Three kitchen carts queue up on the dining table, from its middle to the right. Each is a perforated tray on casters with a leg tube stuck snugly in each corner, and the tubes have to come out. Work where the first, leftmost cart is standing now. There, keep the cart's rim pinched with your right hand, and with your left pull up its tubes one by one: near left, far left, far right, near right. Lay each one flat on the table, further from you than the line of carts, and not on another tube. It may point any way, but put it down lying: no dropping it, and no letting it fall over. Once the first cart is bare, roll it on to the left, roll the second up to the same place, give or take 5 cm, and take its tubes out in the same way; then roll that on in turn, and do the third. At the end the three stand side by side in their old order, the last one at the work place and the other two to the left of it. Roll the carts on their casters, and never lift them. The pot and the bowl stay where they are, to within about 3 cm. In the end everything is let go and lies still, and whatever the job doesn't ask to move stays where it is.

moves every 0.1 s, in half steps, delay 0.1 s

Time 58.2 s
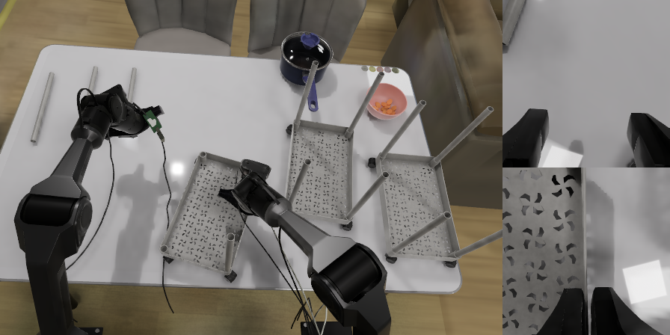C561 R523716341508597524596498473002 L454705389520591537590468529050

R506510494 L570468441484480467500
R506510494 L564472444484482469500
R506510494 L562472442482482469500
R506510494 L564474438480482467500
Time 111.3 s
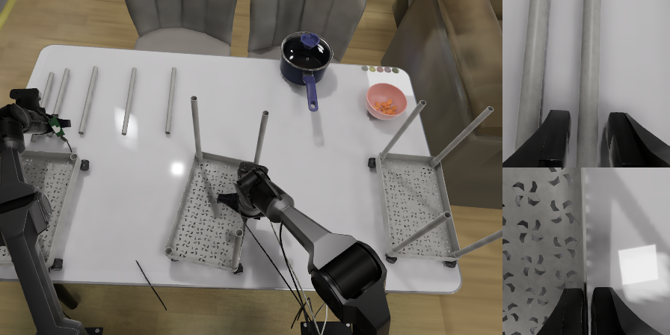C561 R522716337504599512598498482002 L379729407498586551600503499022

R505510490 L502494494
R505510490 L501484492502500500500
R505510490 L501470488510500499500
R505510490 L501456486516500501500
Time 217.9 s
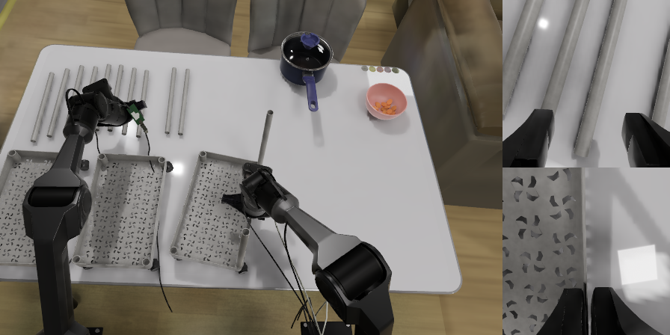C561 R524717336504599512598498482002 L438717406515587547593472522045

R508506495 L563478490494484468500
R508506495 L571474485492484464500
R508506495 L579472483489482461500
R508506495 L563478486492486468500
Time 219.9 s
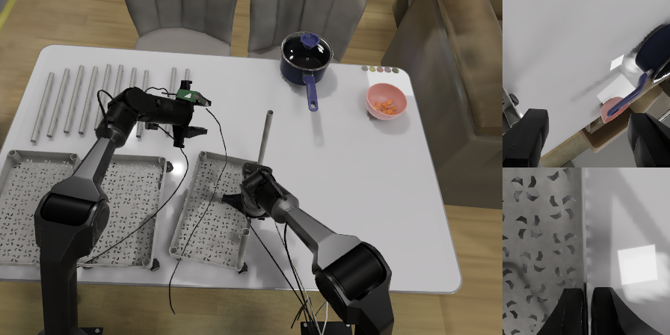C561 R524717336504599512598498482002 L496686389569564534513442581050

R508506495 L582438443459492451500
R508506495 L580438441459494453500
R508506495 L578436439457496453500
R508506495 L578434437455496453500
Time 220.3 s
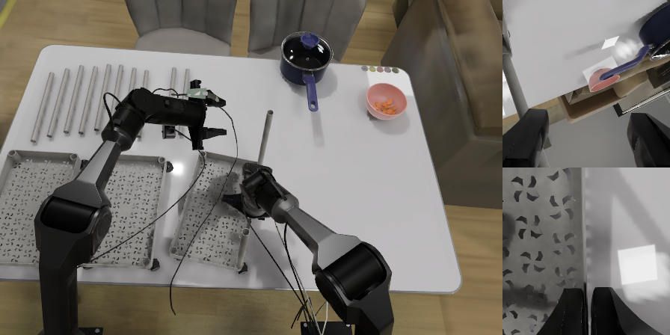C561 R524717336504599512598498482002 L507677382579554530497456590050

R508506495 L574434437453498453500
R508506495 L572434435451500453500
R508506495 L566434436449500455500
R508506495 L562436438449502455500
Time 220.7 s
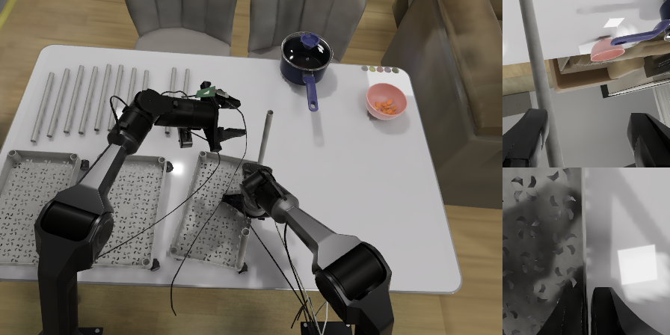C561 R524717336504599512598498482002 L516667376587543525485475596050

R508506495 L547454453462504466500
R508506495 L532470468474504476500
R508506495 L521484477483504483500
R508506495 L517486481485506485500
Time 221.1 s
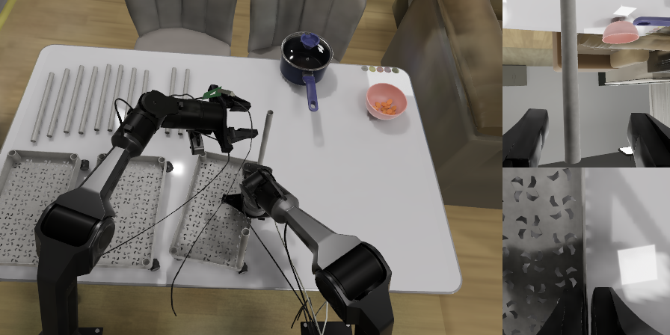C561 R524717336504599512598498482002 L521661372590537521481490598050

R508506495 L517486483487506485500
R508506495 L517486483487506485500
R508506495 L513488485489504487500
R508506495 L511494489491504491500
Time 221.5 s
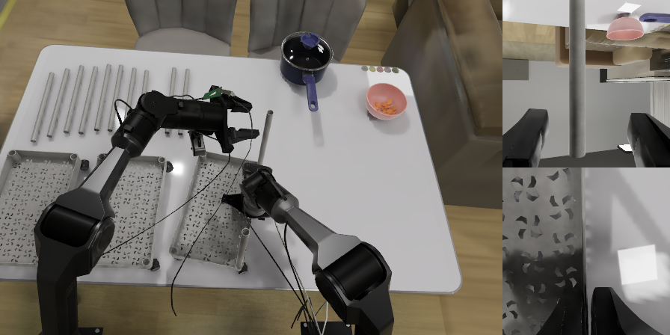C561 R524717336504599512598498482002 L522660370592534520482493598050

R508506495 L506500496494502494500
R508506495 L502502498
R508506495 L500504500
R508506495 L500504500
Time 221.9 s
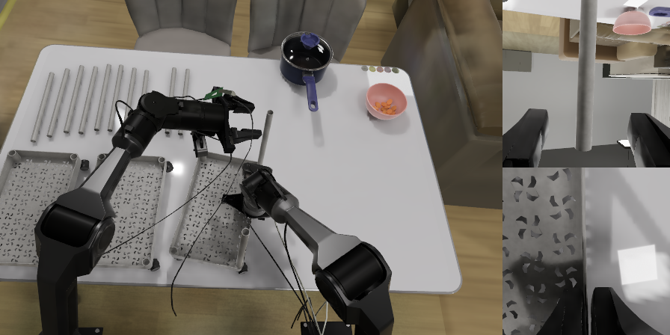C561 R524717336504599512598498482002 L523659369593531518482497598050

R508506495 L500504500
R508506495 L500504500
R508506495
R508506495
R508506495
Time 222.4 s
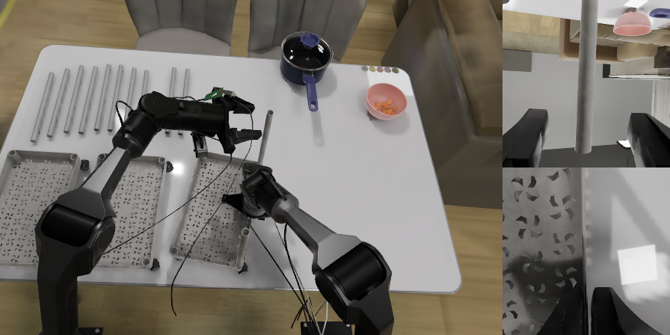C561 R524717336504599512598498482002 L523659369593532518482497598050

R508506495
R508506495 L524500504
R508506495 L545500509
R508506495 L543498509
R506506496 L535496510504498502489
R508506495 L525492514506496502489
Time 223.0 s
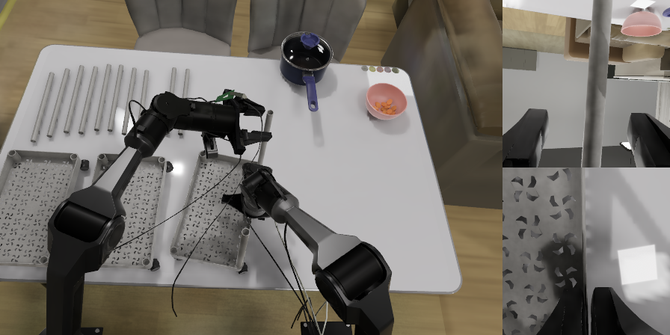C561 R524717336504599512598498482002 L529660369594532514485500599048

R508506495 L515490515506494502460
R508506495 L507490512506494502460
R508506495 L499490512506494502475
R508506495 L499490508504496500487
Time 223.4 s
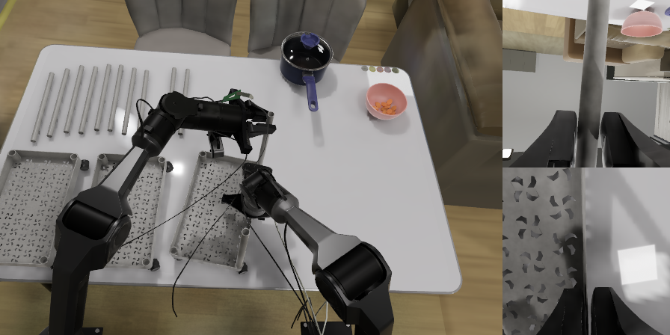C561 R524717336504599512598498482002 L532661370594532515484499599014

R508506495 L499490508504496500487
R506506496 L499490508504496500487
R508506495 L500482506
R508506495 L498474504
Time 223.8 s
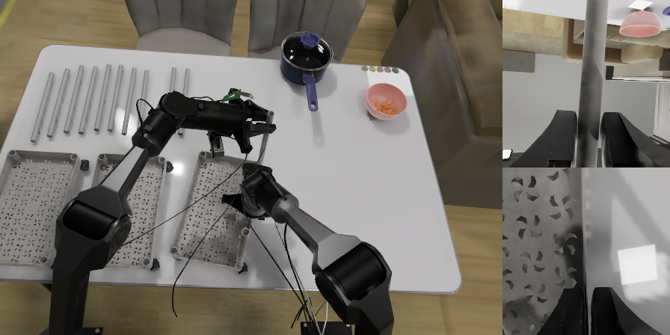C561 R524717336504599512598498482002 L532661370593532516484498599014

R508506495 L498464502
R508506495 L498454500
R508506495 L498446498
R508506495 L496448496
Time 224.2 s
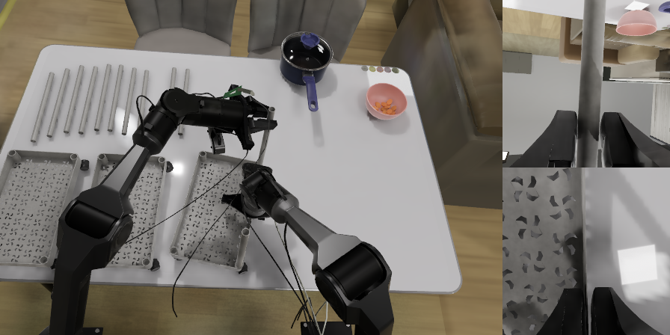C561 R524717336504599512598498482002 L532657371593533517482498598013

R508506495 L496468496
R508506495 L496488498
R508506495
R508506495 L496502502
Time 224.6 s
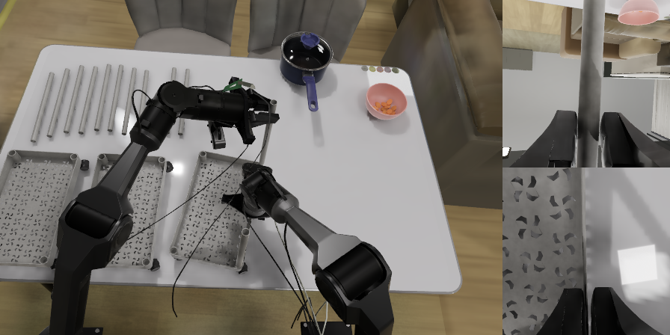C561 R524717336504599512598498482002 L532652370593532517483498598013

R508506495 L496500502
R508506495 L496500504
R508506495 L496500504
R506506496
R508506495
R508506497
R508506495
R508506495
R508506495
R508506495
R508506495 L494496504514502507490
R508506495 L489492509529504514490
R508506495 L479502515539506521490
R508506495 L471514520542508525490
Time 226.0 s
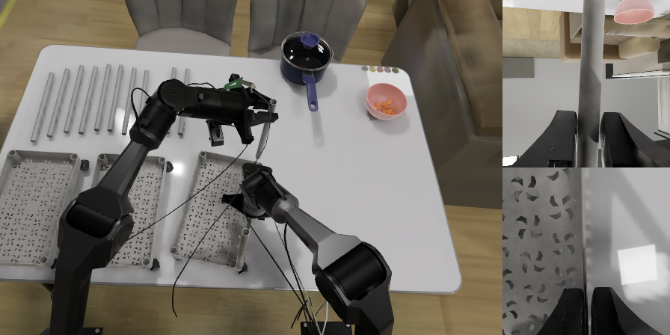C561 R524717336504599512598498482002 L531651371592534518485487598013

R508506495 L464532526540508529490
R508506495 L460542533540508531490
R508506495 L456554535538510534490
R508506495 L454558537538510536490
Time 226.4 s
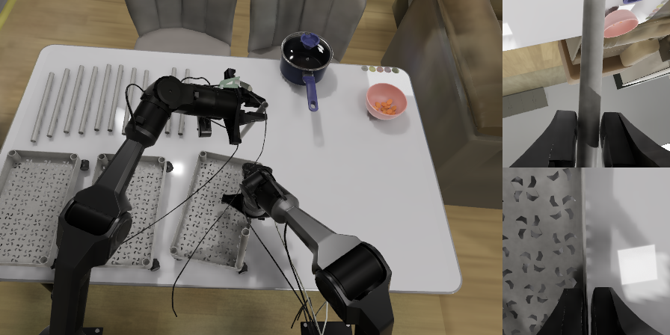C561 R524717336504599512598498482002 L526657374587544521496465594013

R508506495 L450564539536512536490
R508506495 L448566539537512538490
R508506495 L447566542535514538490
R508506495 L445566542533514540490
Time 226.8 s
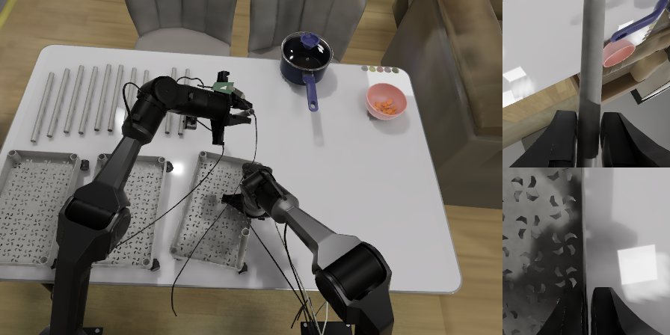C561 R524717336504599512598498482002 L519668378580556523512449585013

R508506495 L458548531524510529490
R508506495 L456546529524510529490
R508506495 L450548533526510532490
R508506495 L458542529522508527490
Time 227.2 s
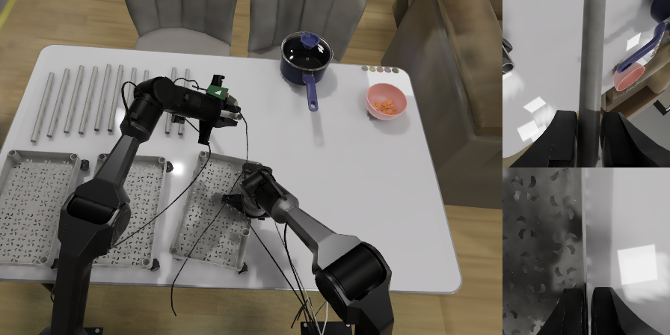C561 R524717336504599512598498482002 L512677383572565524527441576013

R508506495 L450550531520510531490
R508506495 L444556536522512535490
R508506495 L452544529520510529490
R508506495 L448544531522512533490
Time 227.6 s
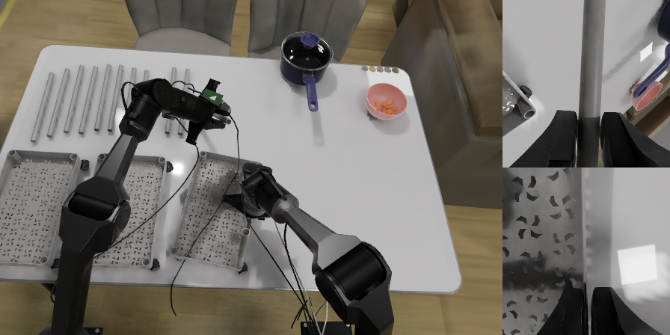C561 R524717336504599512598498482002 L505686386564573526541440568013

R508506495 L440546534524514535490
R508506495 L450536529520512531490
R508506495 L442540532520512533490
R508506495 L434542534522516537490
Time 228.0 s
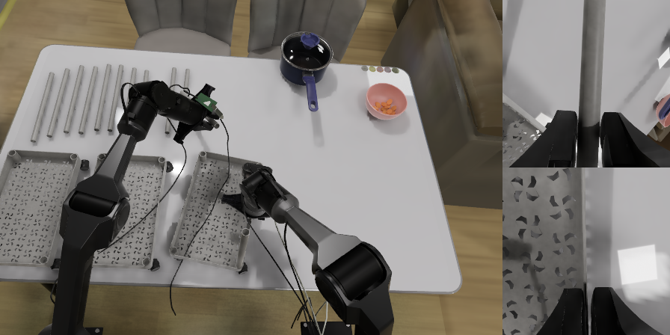C561 R524717336504599512598498482002 L497694389555579527555441560013

R508506495 L446532530520514531490
R508506495 L438534532520516535490
R508506495 L430536533521518539490
R508506495 L442526526518514533490
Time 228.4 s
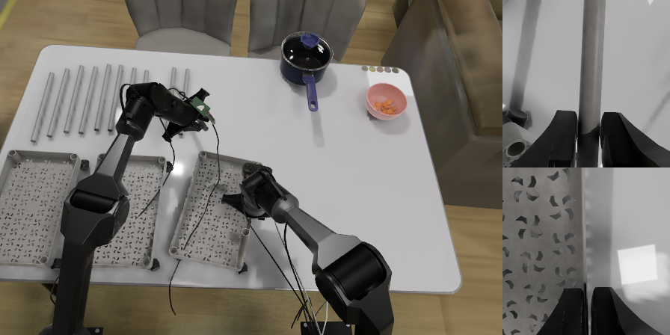C561 R524717336504599512598498482002 L490702393546584529568446550013

R508506495 L434530526518516537490
R508506495 L426532531519520541490
R508506495 L440526526516516533490
R508506495 L430528527516518537490
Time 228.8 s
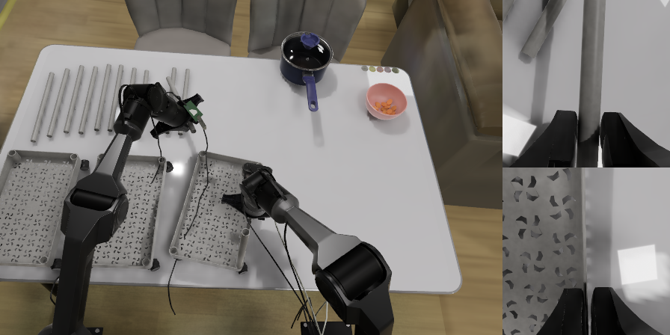C561 R524717336504599512598498482002 L481708395536588530580454538013

R508506495 L422528529517522541490
R508506495 L412532532519528549490
R508506495 L410532532517528551490
R508506495 L429518525515520539490
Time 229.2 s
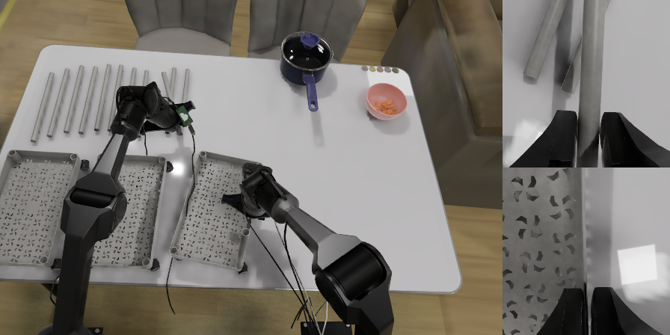C561 R524717336504599512598498482002 L471715398525592530591467525013

R508506497 L437508524512518535490
R508506497 L439504522512518535490
R508506495 L439506520512518535490
R508506495 L447502517510514529490
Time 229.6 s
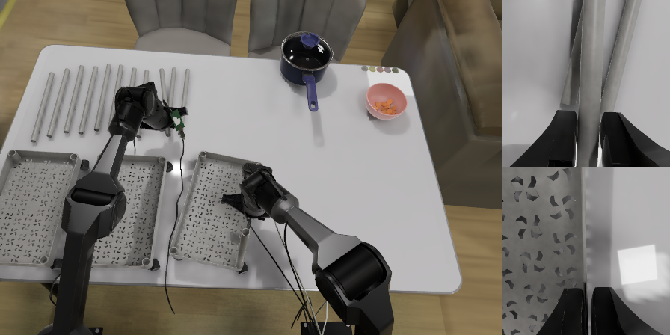C561 R524717336504599512598498482002 L463719400516594531597479513013

R508506495 L451500517510512527490
R508506495 L455498519510510527490
R508506495 L455496517510510527490
R508506495 L455494517510510525490
